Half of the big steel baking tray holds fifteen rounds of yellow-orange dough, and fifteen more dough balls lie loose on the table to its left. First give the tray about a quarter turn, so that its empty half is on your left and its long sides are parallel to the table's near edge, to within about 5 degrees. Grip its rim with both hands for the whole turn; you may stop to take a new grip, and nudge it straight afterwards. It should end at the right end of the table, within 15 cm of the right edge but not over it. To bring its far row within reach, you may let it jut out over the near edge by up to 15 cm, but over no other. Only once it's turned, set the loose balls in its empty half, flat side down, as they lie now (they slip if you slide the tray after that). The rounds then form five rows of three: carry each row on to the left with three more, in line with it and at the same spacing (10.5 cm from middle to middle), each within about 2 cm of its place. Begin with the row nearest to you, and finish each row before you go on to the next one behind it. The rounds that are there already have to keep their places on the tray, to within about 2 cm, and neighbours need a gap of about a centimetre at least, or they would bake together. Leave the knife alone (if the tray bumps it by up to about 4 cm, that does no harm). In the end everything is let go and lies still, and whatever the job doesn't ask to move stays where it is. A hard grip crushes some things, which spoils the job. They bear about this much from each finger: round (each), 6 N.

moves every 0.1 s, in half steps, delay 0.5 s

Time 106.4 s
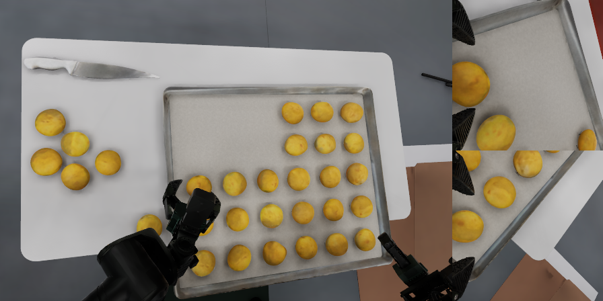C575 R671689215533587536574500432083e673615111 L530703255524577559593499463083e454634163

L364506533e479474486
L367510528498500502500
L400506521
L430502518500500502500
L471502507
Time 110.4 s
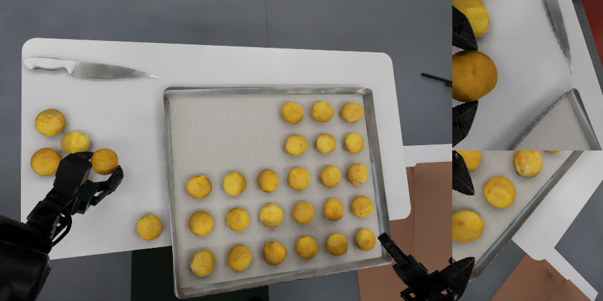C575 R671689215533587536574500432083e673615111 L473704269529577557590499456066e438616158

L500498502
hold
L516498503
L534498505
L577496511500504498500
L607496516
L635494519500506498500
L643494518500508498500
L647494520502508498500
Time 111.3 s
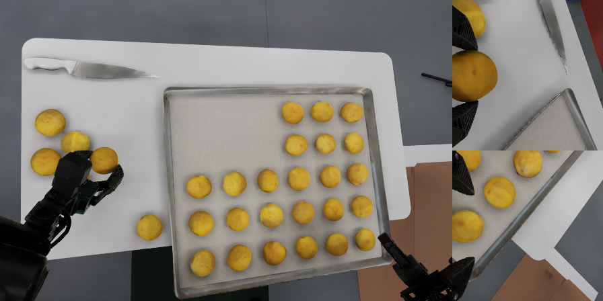C575 R671689215533587536574500432083e673615111 L474701269528577557590500456066e438616159

L645494520502508498500
L645494518500508500500e582552550
L641494519500506500500e592548549
L645494520500504496500
L639496521500506498500
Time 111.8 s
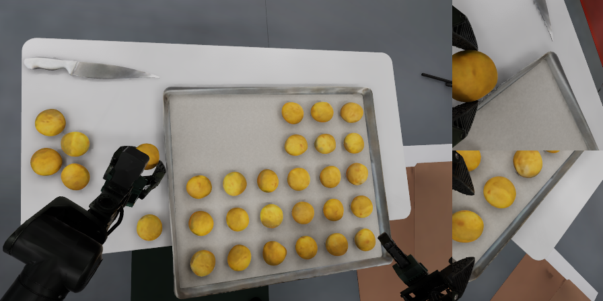C575 R671689215533587536574500432083e673615111 L502701273530577556588500453066e447625167

L641498517500506500500
L639496519500506500500
L641496517500506500500
L637498519500506500500
L633510515500506500500
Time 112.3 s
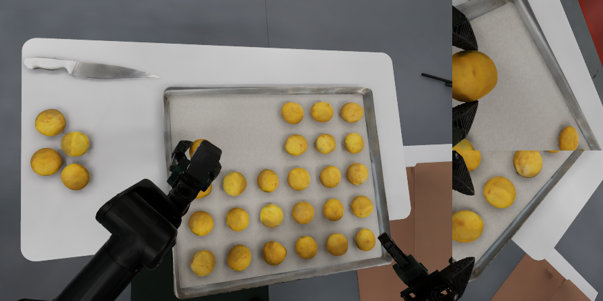C575 R671689215533587536574500432083e673615111 L538700278533577555586500449066e468635180

L623522516500506500500
L574552507
L528574503
L496576498
L503556492
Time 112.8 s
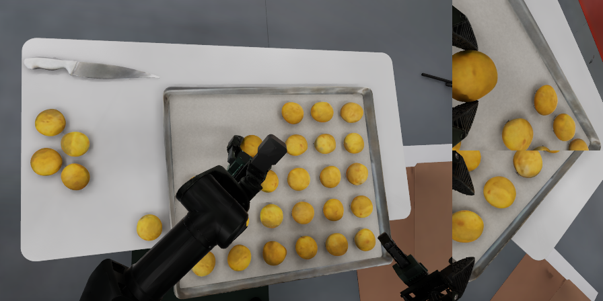C575 R671689215533587536574500432083e673615111 L573700283536576554583500445066e493636191

L504528496500500502518e505490509
L502512498500500502518e499488512
L497500506502502502514
L496502502500500502506
hold
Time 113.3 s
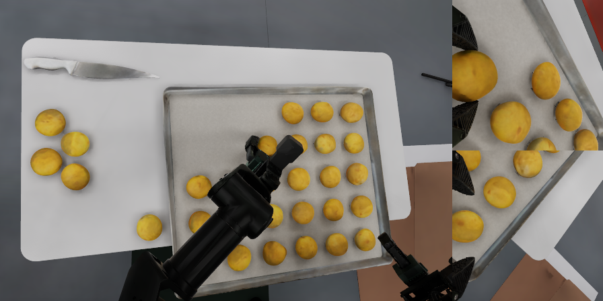C575 R671689215533587536574500432083e673615111 L586713284537576553582500443066e508635193

hold
hold
hold
L500482500
L500462500
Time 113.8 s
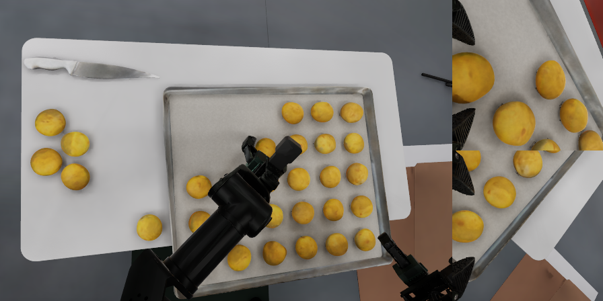C575 R671689215533587536574500432083e673615111 L586715284536577553583500444084e508633195

L474430500502496498500
L448414495502492498500
L407446489502484498500
L383482481502478498500e401524459
L362508471498476500500e399526446
L364504473500478500500
L368502473500476498500
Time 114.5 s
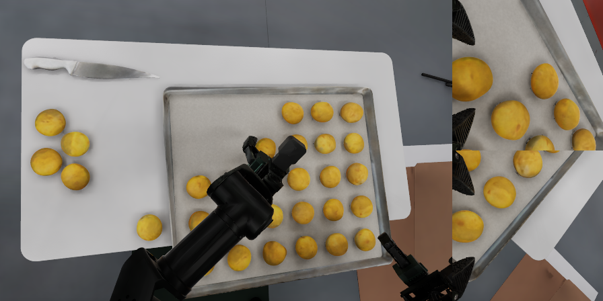C575 R671689215533587536574500432083e673615111 L582706283535577553584500445084e502634194

L366506473500476498500
L366504473500476500500
L364504473500476500500
L366502473500476500500
L360504473500476500500e444496428
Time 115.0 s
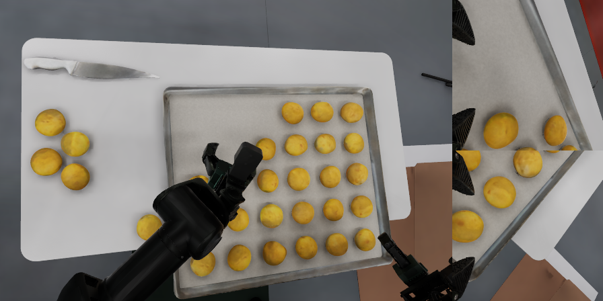C575 R671689215533587536574500432083e673615111 L552702278524577559593500462084e479638184

L364504475500476500500e450492429
L360506473500474500500
L360504473500474500500
L360504471500476500500
L362504473500476500500
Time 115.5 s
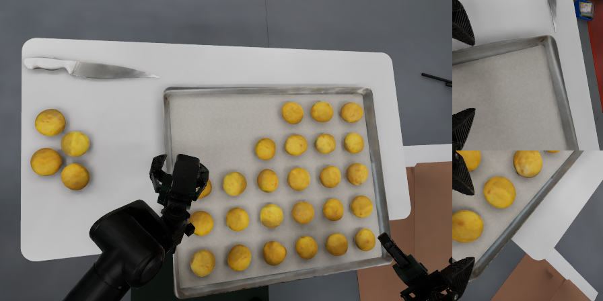C575 R671689215533587536574500432083e673615111 L518703272511577563598500482084e461638168

L360506473500476502500
L364506473500476502500
L368506471498476500500e478480458
L402504479498484500500e489488469
L429502485500488500500
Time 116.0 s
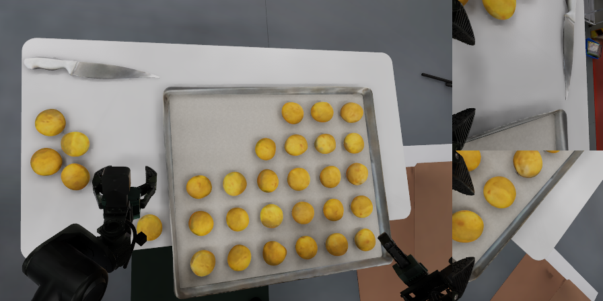C575 R671689215533587536574500432083e673615111 L480704265497577564600499506084e448632152

L467500493500494500500
L488500497
hold
hold
hold
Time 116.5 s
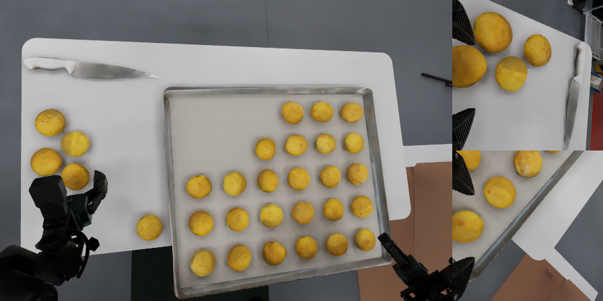C575 R671689215533587536574500432083e673615111 L454705261487577563598499522084e442627144

L498512500
L498526500
L502544500
L504554500
L504548498
L504536498
L502518500500500500482
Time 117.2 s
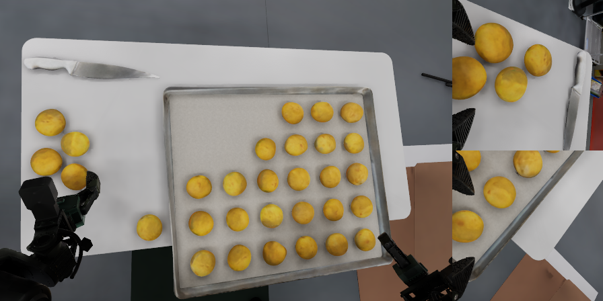C575 R671689215533587536574500432083e673615111 L451707260485577562597500523084e443628143

L502510500500500500482
L502504502502500500486
L502502502502500500494
hold
hold
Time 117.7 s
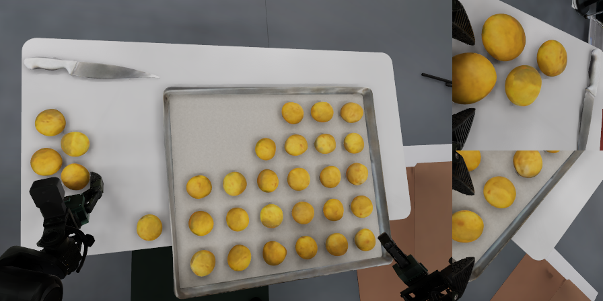C575 R671689215533587536574500432083e673615111 L451716260485577562597500523082e445631144

hold
hold
hold
hold
hold
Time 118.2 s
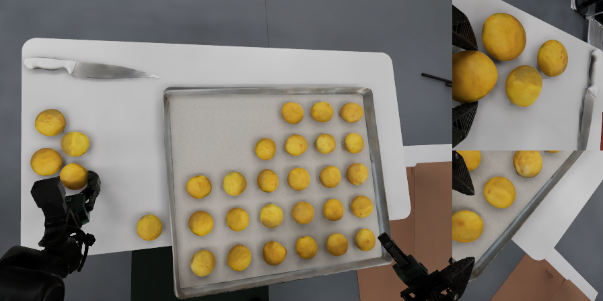C575 R671689215533587536574500432083e673615111 L451717260485576563597500524068e446631144

hold
L502490498
L502478498
L498446502
L493420505
L493420509
L493436507
L496464504
L493482505
L496494502
L496494504
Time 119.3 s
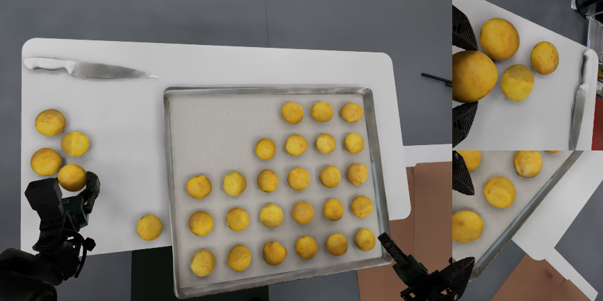C575 R671689215533587536574500432083e673615111 L452707259486577562597499524068e443628142

L496494504
L496494504
L496494504
L498496502
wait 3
L516500503500504500500
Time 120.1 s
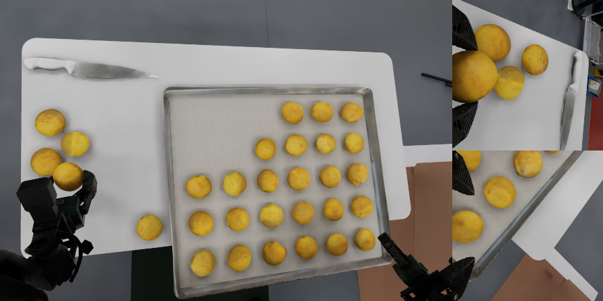C575 R671689215533587536574500432083e673615111 L452702260485577563597500523068e441626142

L531498507500506500500
L571498515500512500500
L600500522500518500500
L628500528500524498500
L636496533500524498500
L641496533500524498500
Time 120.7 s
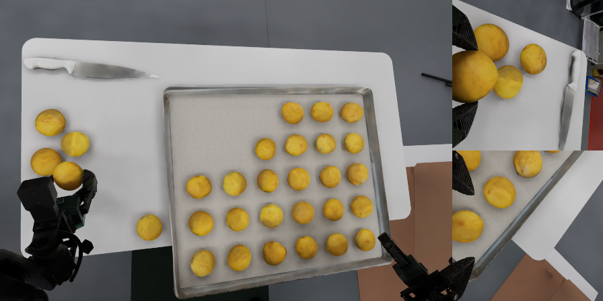C575 R671689215533587536574500432083e673615111 L454701261486576563598500522068e442627144

L639494533500526500500
L638496531500526500500
L638496533500526498500e561532558
L640496531500526498500e567528559
L638496531500524498500
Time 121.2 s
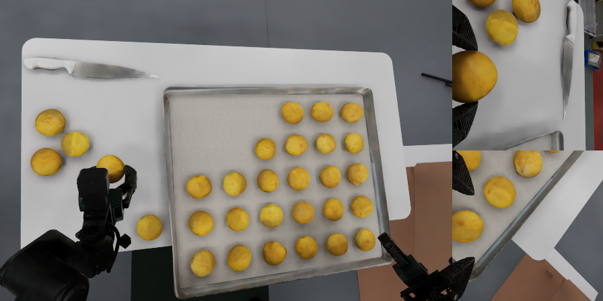C575 R671689215533587536574500432083e673615111 L479701266496577564600500506068e448633152

L638496531500524500500
L638498529500524500500
L640496529500526500500
L636498529500526500500
L626510528500524500500
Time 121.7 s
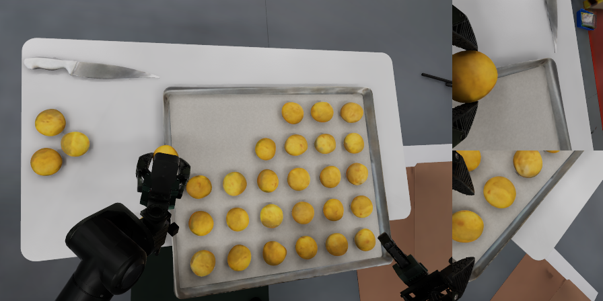C575 R671689215533587536574500432083e673615111 L513700273511577563599500483068e462640166

L616524525500522500500
L567554512500512500500
L528574505
L501574494
L505554490
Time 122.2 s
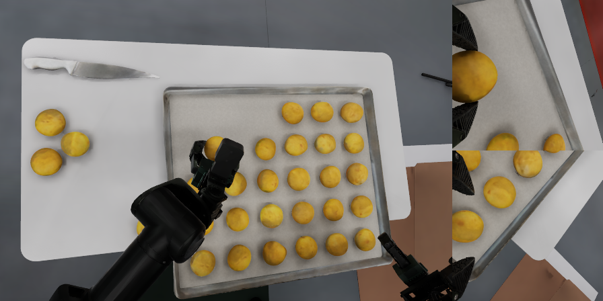C575 R671689215533587536574500432083e673615111 L547700281524577559593500462068e479640182

L504526496500502500516
L504512496498502500516
L504504496498500500513
L502502498500500500506
L504502498
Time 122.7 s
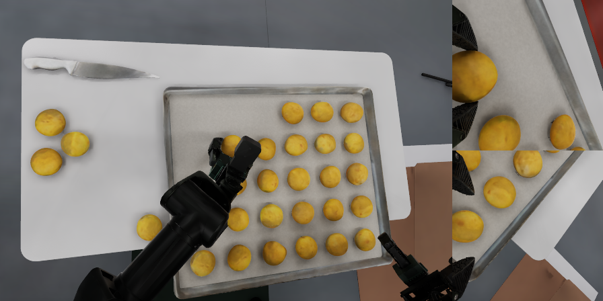C575 R671689215533587536574500432083e673615111 L559713284528576558590500456068e488639187

L502502496
L502504496
hold
hold
hold
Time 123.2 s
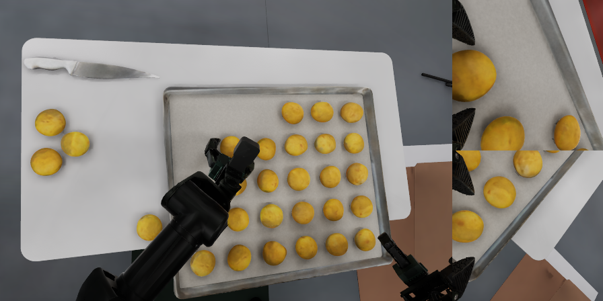C575 R671689215533587536574500432083e673615111 L559715284529577558590500456083e489640186

hold
L500480500
L500458500
L470430501500496500500
L440414500502492500500
L396444498504488500500
L372482490502486500500
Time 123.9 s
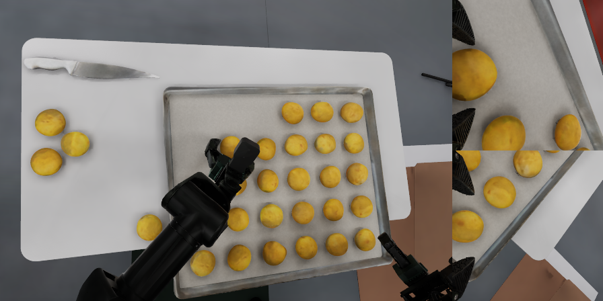C575 R671689215533587536574500432083e673615111 L559715283529577557589500455084e488640186

L353506482500482502500
L359502485500482500500
L359502485500482500500
L357502484500482500500
L359502483500484500500
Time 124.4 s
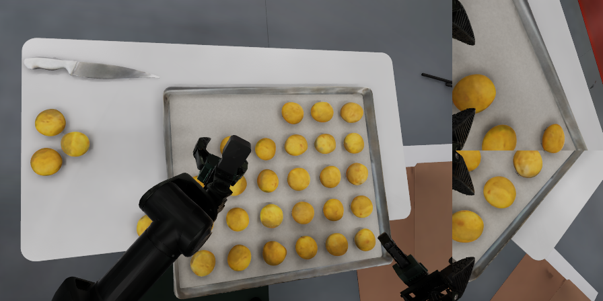C575 R671689215533587536574500432083e673615111 L545702282526577559592500460084e478638183

L357502482500484500500
L355502482500482502500e453482445
L355504482500482502500e461482448
L357504482500482500500
L353502484500482500500
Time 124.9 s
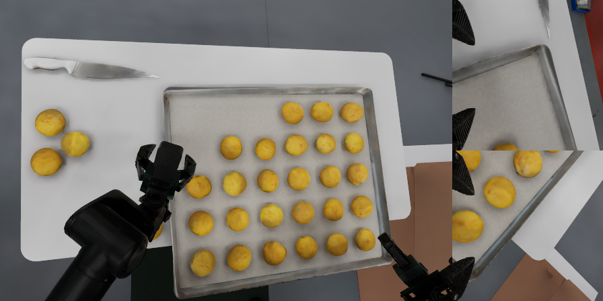C575 R671689215533587536574500432083e673615111 L510703277516577562597499475084e459636169

L355504482500482500500
L353504482500482502500
L355504480500482502500
L361502483500482502500
L395504486500486502500
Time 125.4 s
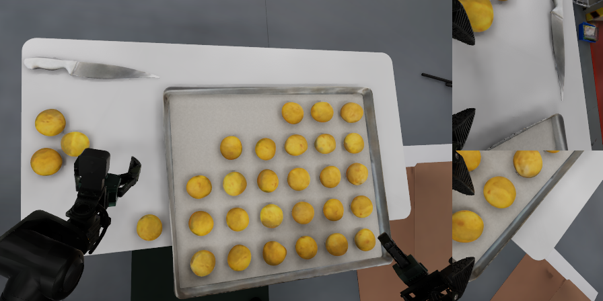C575 R671689215533587536574500432083e673615111 L471704273507577564600499490084e446629157

L427502491500490500500
L466500495
L484496498e502506498
Le504508498
hold
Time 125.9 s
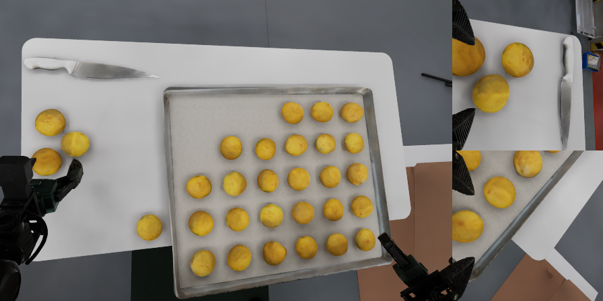C575 R671689215533587536574500432083e673615111 L441705269498577564600500504084e440622151

hold
hold
hold
hold
L500512502
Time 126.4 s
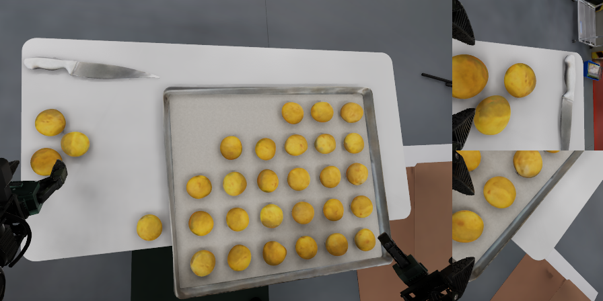C575 R671689215533587536574500432083e673615111 L434705268496577564600500507084e439622150

L500526504
L500544502
L500554502
L500546498
L500534498
L498518502500500502485
L500510500500500500485
L500504502500500500488
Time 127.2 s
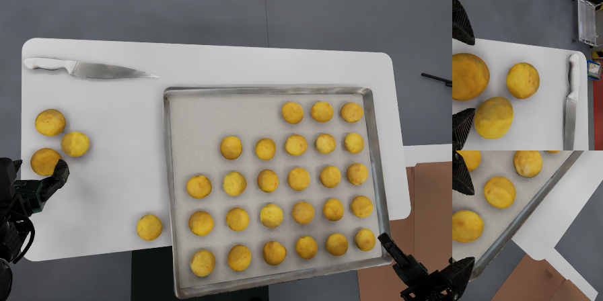C575 R671689215533587536574500432083e673615111 L434711269496576564600500506084e441625151

L498502502500500500495
hold
hold
hold
L500500498500500500505
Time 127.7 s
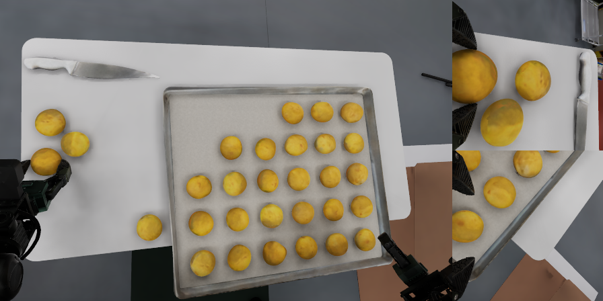C575 R671689215533587536574500432083e673615111 L434717269496577564600500507070e444627153

L500498498500500500505
L500500500500500500496
L498500502500500500494
L498498502500500500495
hold
L502486500
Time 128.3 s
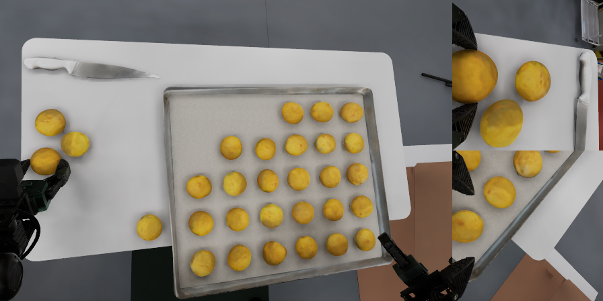C575 R671689215533587536574500432083e673615111 L434717269496577564600500506072e444627153

L500476500
L496446502
L496426502
L497426506
L497440506
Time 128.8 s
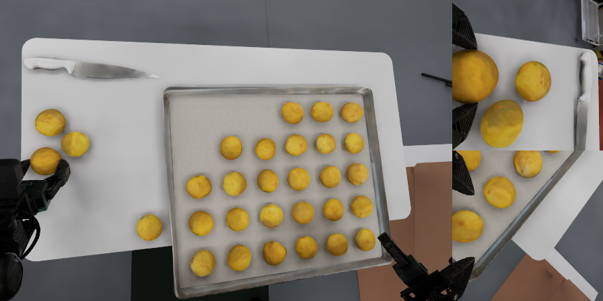C575 R671689215533587536574500432083e673615111 L434717269497577564600499506070e443626153

L498468502
L496484502
hold
hold
L498496502
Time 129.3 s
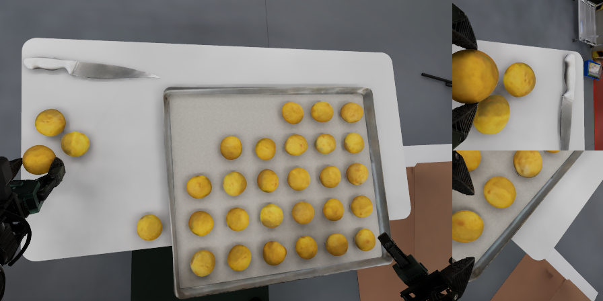C575 R671689215533587536574500432083e673615111 L434703269497577563600499506070e439622151

L498496502
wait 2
L516498503
L534500505500504500500
L577498509500510500500
L605500512500512500500
L637498517500514498500
L643498518500514498500
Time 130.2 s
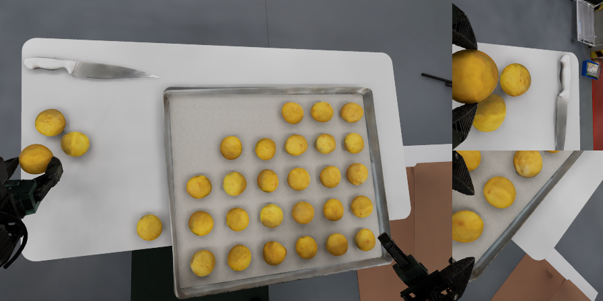C575 R671689215533587536574500432083e673615111 L434701269496577564600500507070e439621151

L649496520502516498500
L645496518502516498500
L645496518500516498500
L645494518500516498500e559544540
L647494520502516498500e566544542
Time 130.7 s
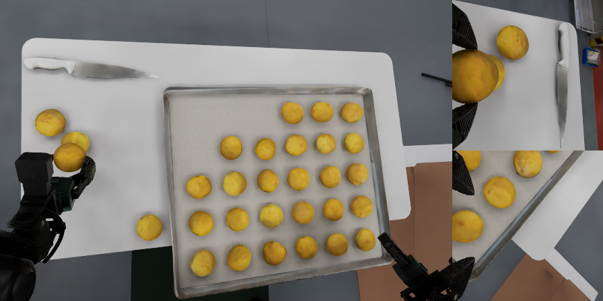C575 R671689215533587536574500432083e673615111 L456701271500577563600501499070e443626153

L647494518502516498500
L645496518500516500500
L645494518500516500500
L637508517500514498500
L625520514500512498500
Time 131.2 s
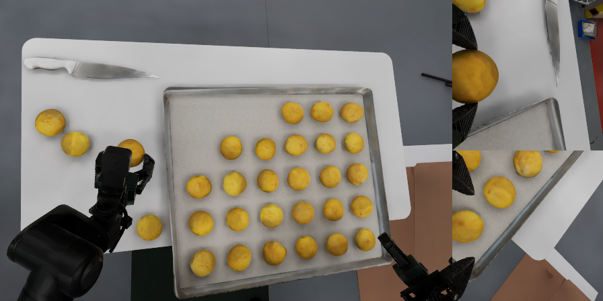C575 R671689215533587536574500432083e673615111 L495700276510577563599500485070e456636163

L578552507500508500500
L536572503
L502572496
L507556493
L504530496498502500514
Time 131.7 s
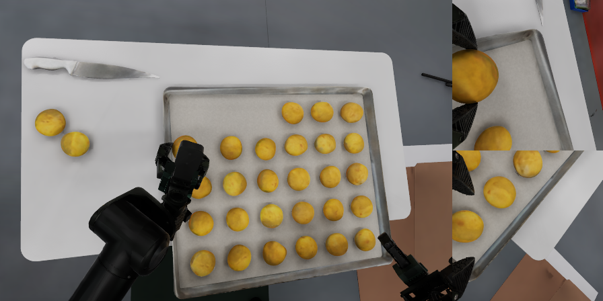C575 R671689215533587536574500432083e673615111 L526701279517577562597500474070e470642172

L505514494498502500514
L504502498500500500511e509506495
L504502500500500500505e509506495
L508502497
hold
